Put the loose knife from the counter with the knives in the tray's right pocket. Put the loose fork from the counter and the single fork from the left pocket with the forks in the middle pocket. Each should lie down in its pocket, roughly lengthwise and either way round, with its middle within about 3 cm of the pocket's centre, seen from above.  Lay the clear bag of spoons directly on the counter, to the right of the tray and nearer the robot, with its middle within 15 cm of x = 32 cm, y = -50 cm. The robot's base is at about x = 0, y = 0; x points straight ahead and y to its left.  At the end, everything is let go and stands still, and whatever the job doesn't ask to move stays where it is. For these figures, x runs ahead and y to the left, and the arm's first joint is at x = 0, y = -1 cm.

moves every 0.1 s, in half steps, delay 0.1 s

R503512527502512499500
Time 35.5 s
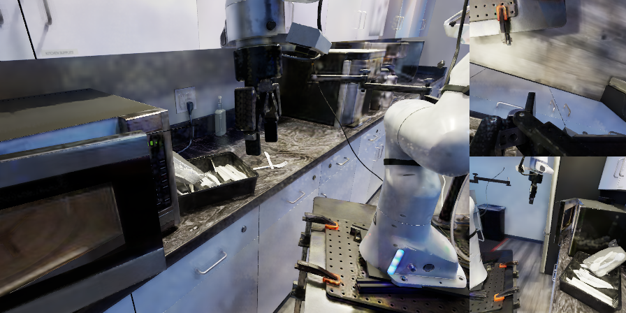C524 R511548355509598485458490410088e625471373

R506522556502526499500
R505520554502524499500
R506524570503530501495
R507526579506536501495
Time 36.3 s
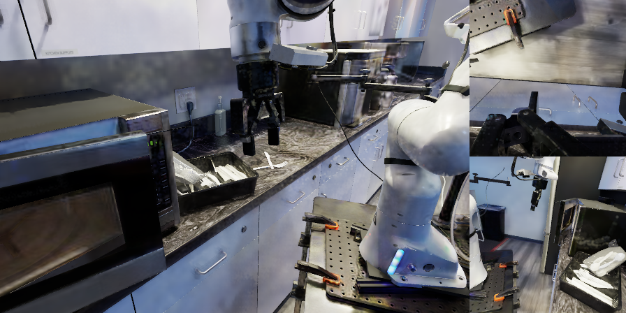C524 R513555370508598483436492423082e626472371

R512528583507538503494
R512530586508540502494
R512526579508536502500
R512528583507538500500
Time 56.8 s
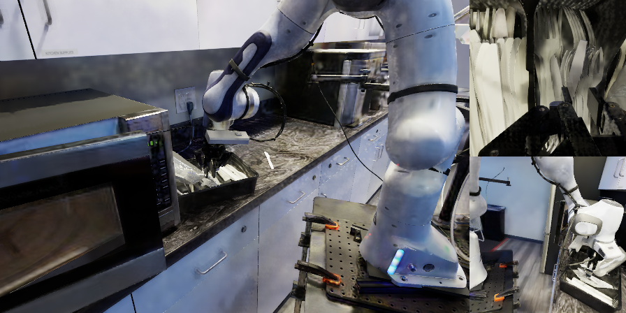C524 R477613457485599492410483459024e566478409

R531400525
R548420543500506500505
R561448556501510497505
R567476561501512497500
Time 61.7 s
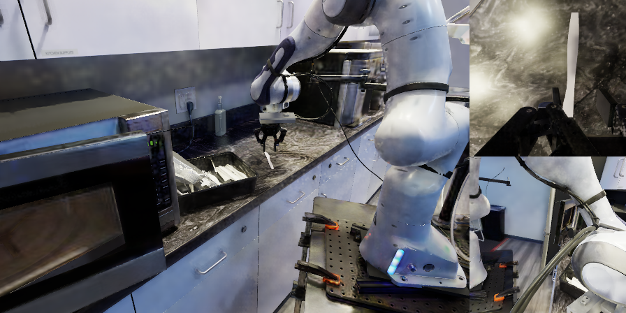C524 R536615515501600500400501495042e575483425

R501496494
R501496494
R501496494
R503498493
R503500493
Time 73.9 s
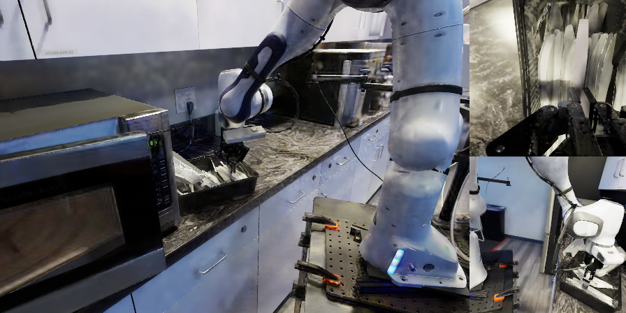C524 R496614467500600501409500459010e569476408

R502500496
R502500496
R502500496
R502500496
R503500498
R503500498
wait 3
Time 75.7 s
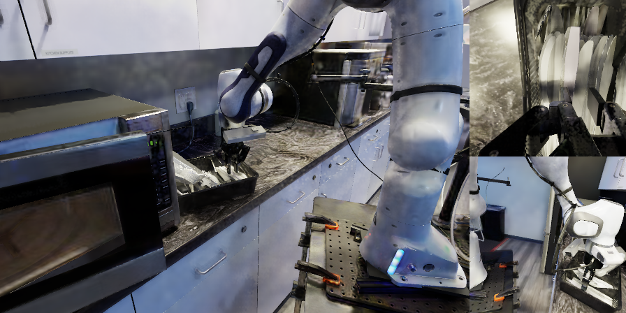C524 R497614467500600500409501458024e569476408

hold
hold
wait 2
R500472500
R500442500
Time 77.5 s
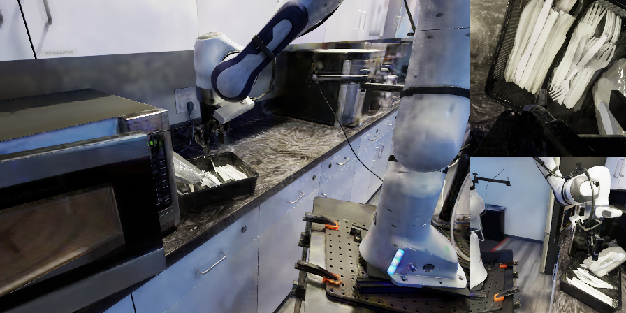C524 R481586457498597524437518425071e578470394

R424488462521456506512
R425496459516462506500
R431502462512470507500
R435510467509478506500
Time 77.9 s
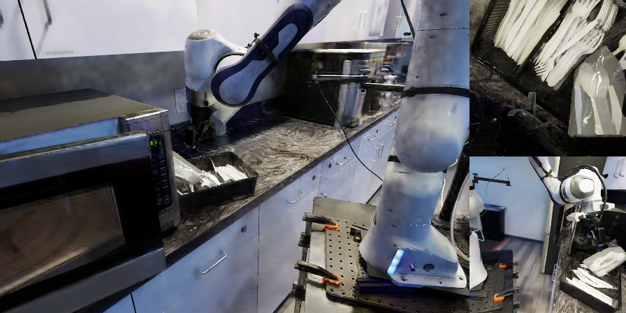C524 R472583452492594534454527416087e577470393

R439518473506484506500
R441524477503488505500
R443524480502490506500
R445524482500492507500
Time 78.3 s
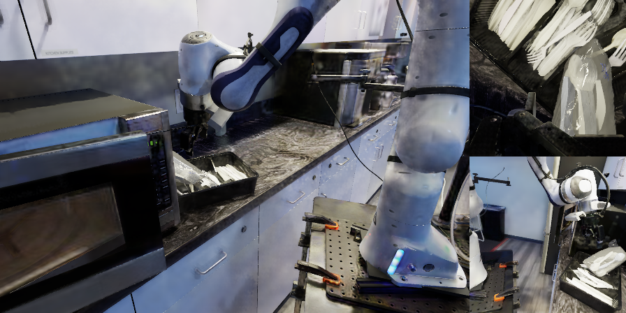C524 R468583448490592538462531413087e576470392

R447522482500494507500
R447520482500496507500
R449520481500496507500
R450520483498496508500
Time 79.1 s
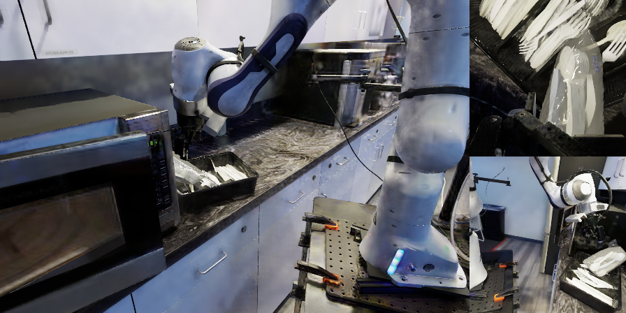C524 R464585446488591539466534412087e573471394

R466512489497500509500
R466512489496500508500
R473514492497500507500
R481510496
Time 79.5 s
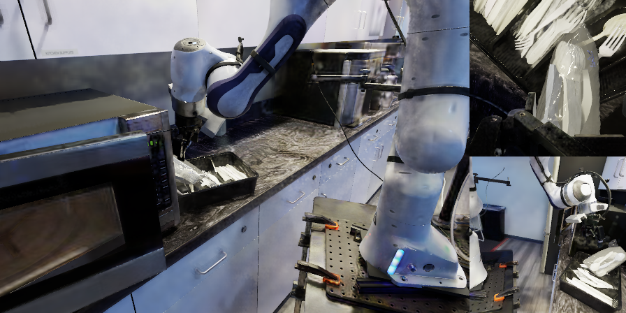C524 R461586445486591539466532412087e572472394

R490506499
R497500502
R502496503
R504496502
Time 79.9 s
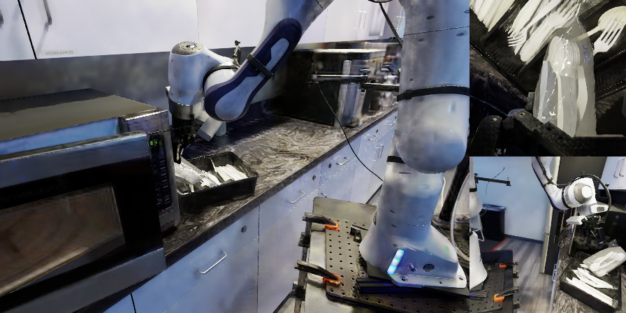C524 R459588445485591538465531411087e570473395

R504496499
R504498499
R503498498
R504498499
R504498499
R504498499
R504498499
R504498499
R504498499
R504498499
R504498499
R504500499
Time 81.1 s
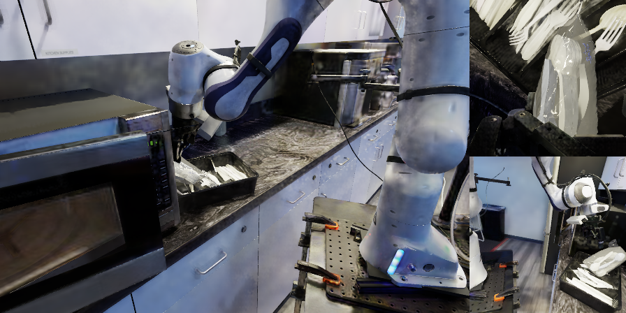C524 R459587445484591538465531412087e570472395

R506502498
R505502497
R503502498
hold
hold
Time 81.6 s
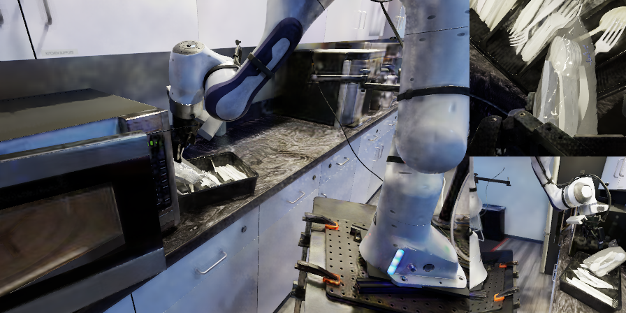C524 R460587445484591538465531412087e570472395

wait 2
R496514508
R493530514
R487544521
R482558524
R478566524
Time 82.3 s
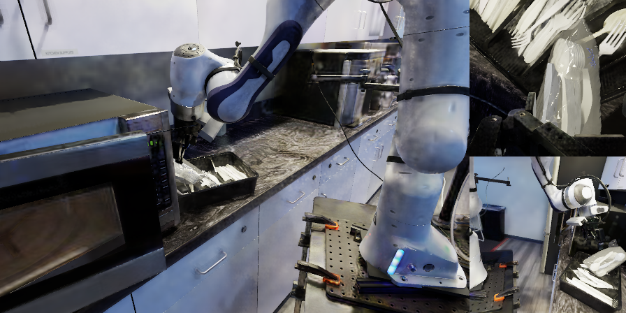C524 R460589446485591539465532412087e569473395

R474568527
R474550522
R469544523
R468538521
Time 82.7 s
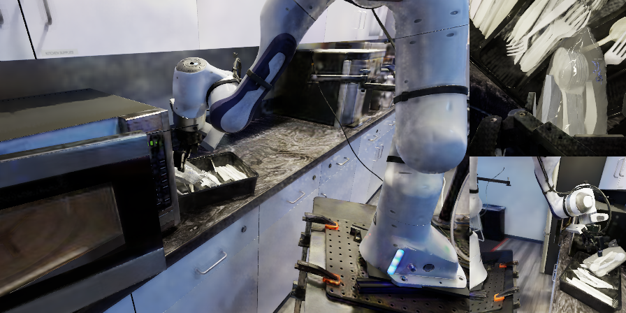C524 R460597449485591538466532412087e565475398

R468536521
R472530519
R473528518
R472526516
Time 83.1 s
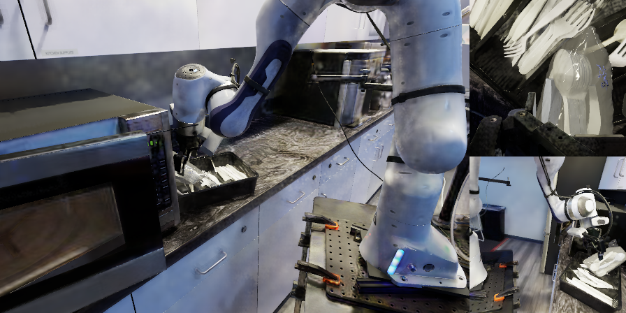C524 R460601450485591538466531412087e563477400

R472526516
R472528516
R473530518
R475528517
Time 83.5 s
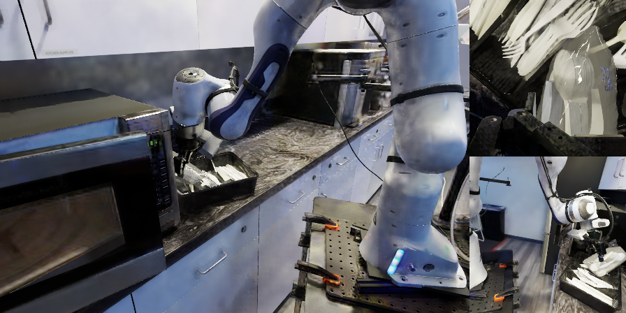C524 R459603451485591538466531412087e561478401

R476522514
R476516511
R475512509
R477510508
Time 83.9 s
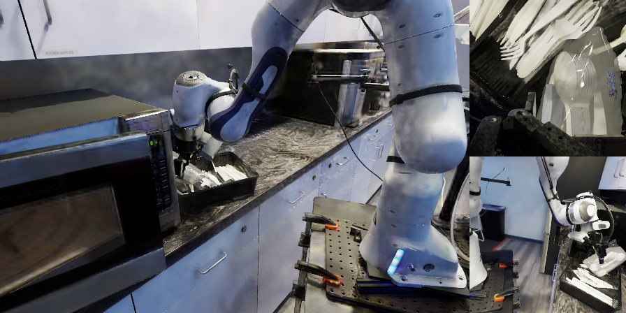C524 R459605452485591538466531412087e560479402

R479510509
R486510507
R492506503
hold
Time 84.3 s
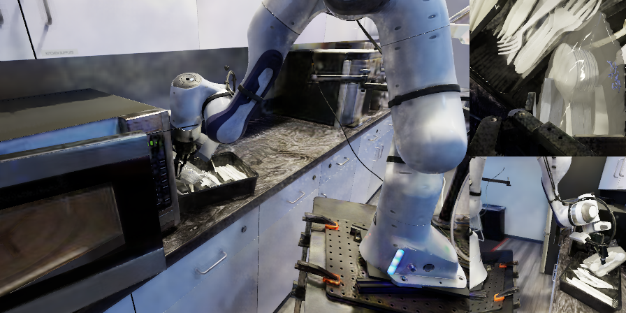C524 R456606453485591538465531412087e558480403

hold
R502496499
R504496499
R504496499
R504496499
R504496499
R504496499
R504496499
R504496499
R504498499
R504498499
R505498497
R505500497
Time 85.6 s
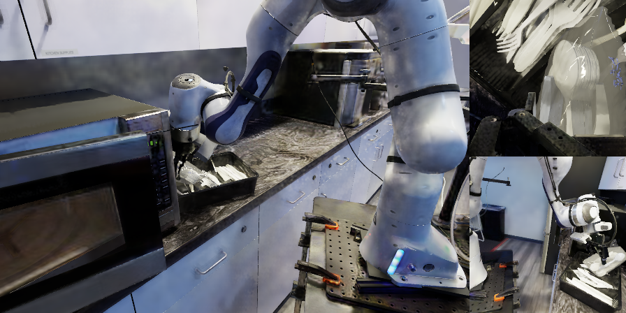C524 R455606453484591538465531412087e557481403

R505500497
R505502497
R505502497
hold
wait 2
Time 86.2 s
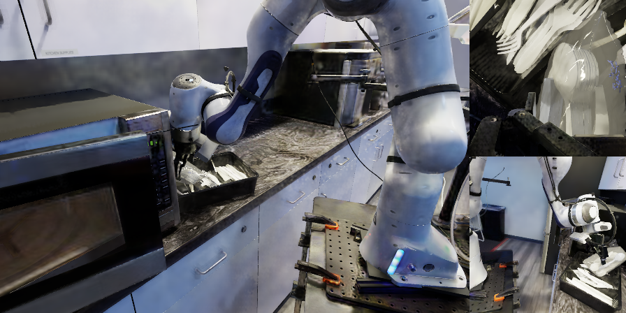C524 R456607453485591538465531412087e557481403

hold
hold
R498500501500500500460
R498500501500500500460
R498500501500500500460
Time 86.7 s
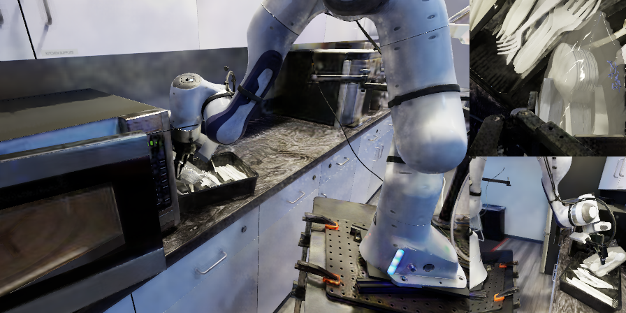C524 R456607453485591538465531412079e557481403

R498500501500500500460
R498500501500500500460
R500500500499500498460
R499500498499500498460
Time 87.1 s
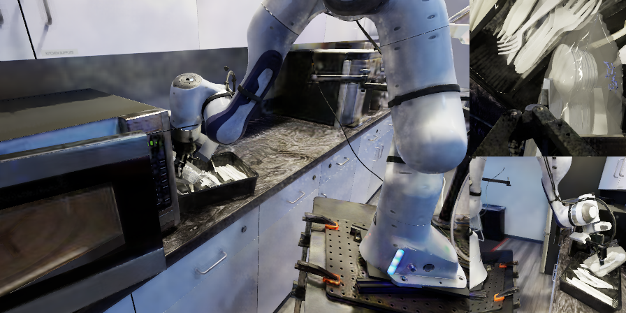C524 R456606453485591538465531412063e557481403

hold
hold
hold
hold
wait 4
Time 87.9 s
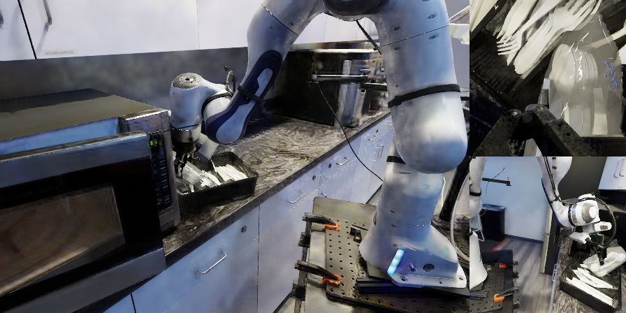C524 R456607453485591538465531412063e557481403

hold
hold
hold
R501476502
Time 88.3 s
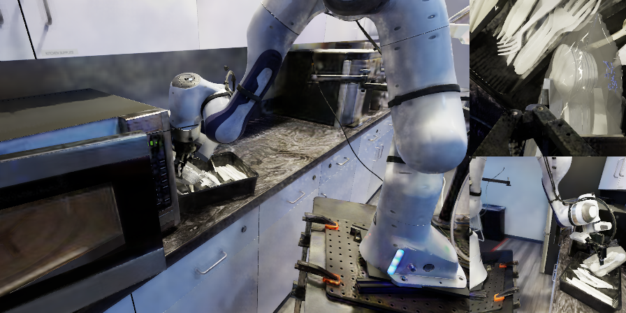C524 R456606453485591538465531412062e558480403

R505450504
R508424504
R514404507501500502460
R528398513503502501460
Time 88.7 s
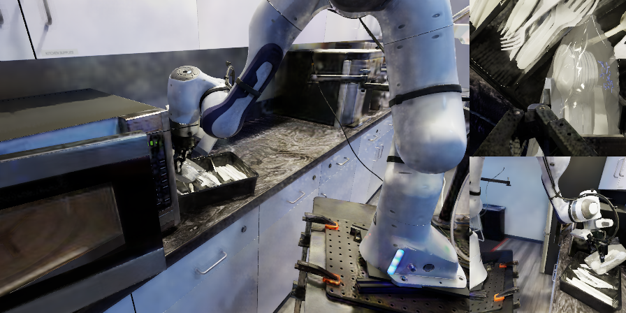C524 R456601453485592537466530411059e560479402

R539400519503502501460
R563420530502504499460
R584440540501506497490
R587458541501508494490
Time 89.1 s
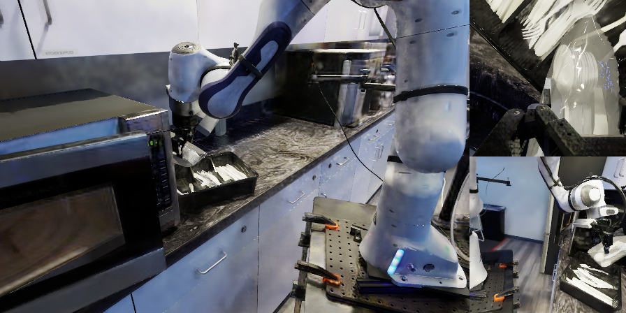C524 R459587455486592537466531411059e567474398

R592476544501508494490
R594488548501508494490
R594496548501508494490
R596498551501508494490
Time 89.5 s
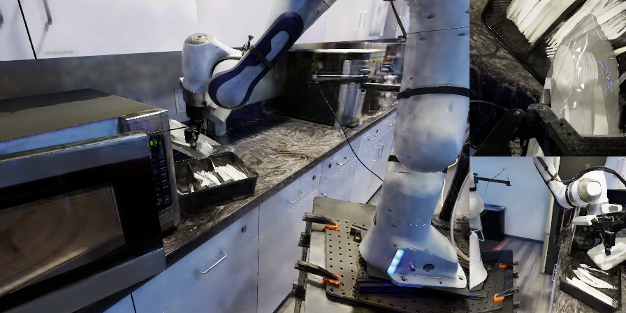C524 R470584462490592538465532412059e574471396

R598498553499508496490
R594496551499508496490
R594494551499508496490
R594494551502508496490
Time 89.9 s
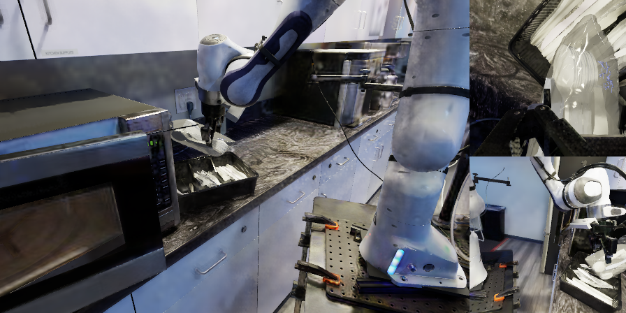C524 R482585469495593537464533413059e578470396

R591494547502508496490
R593494549502508496490
R594494551502508496490
R591494550502508496490
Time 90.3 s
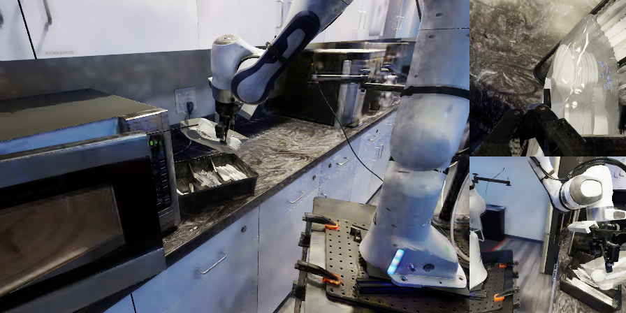C524 R494585477500593537462534414059e581469396

R594494551501508494490
R594496551503510493490
R591496550502510492490
R591496550502510492490
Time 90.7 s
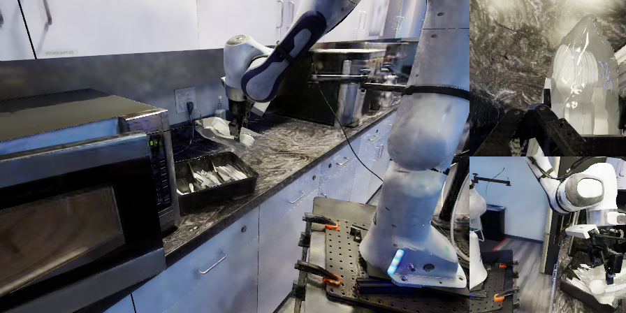C524 R506586484505593536460535415059e584469396

R593496553502512489490
R589496551504512488490
R591498554504512488490
R591496557506512487490
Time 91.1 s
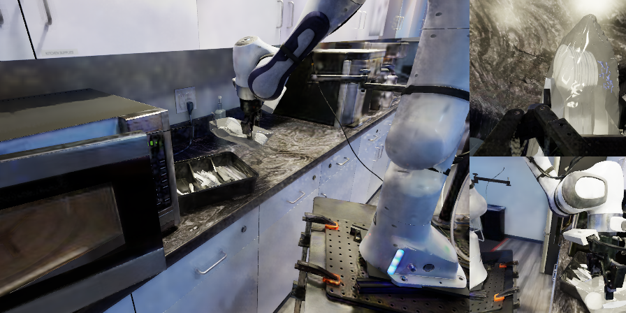C524 R519587491512593534458536417059e586469397

R588496559506512487490
R588498564506512487490
R588498567504512485490
R583500567504510485490
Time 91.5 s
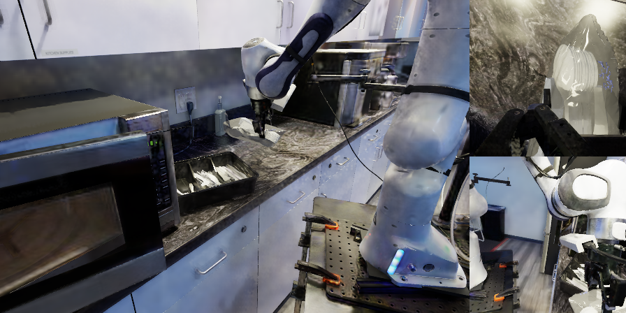C524 R531588497520592533455538419059e587469398

R581512571504512485490
R578522573505512482490
R571528571505512482490
R560538566506510487490
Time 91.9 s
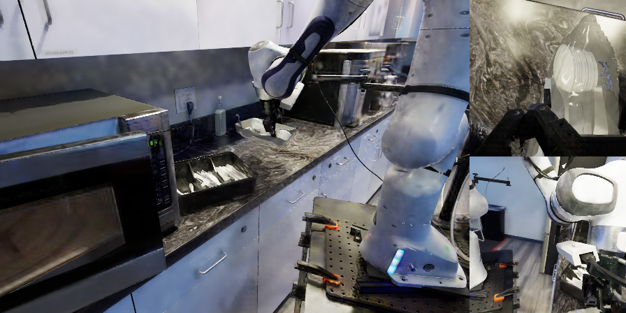C524 R543589503528591531454541421059e586470401

R550546561505508489490
R539556556507508493490
R530564552508506494490
R519564550509506496490
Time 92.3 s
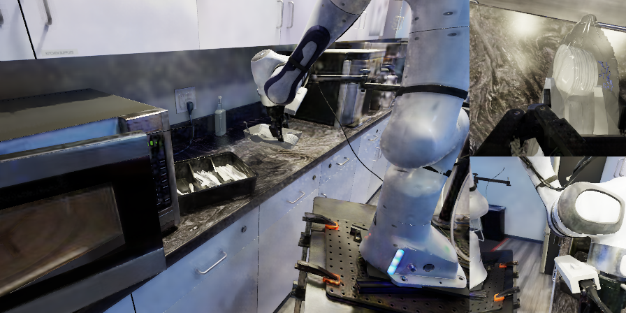C524 R551596508534590528454542422059e583472407

R514562546511504498490
R510552544512504499490
R508534541510504501490
R507526539511504502490
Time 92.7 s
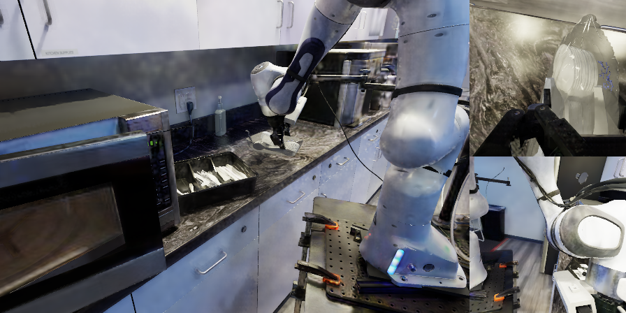C524 R553605510537589528454543422059e579475413

R506522537511504502490
R504520536511502502490
R506522534511502502490
R506522534511502502490
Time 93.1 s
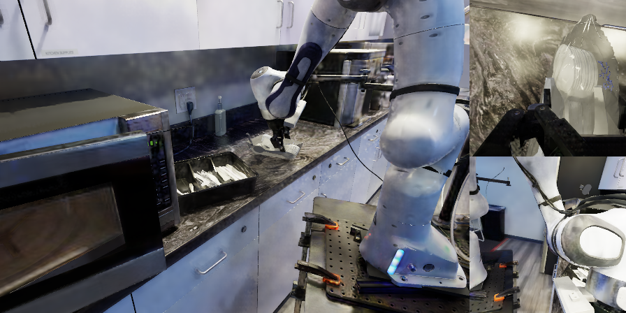C524 R553608511538588527454544423059e578476415

R508522533511502502490
R507522532509502503490
R506516530509502503490
R504510531509502503490
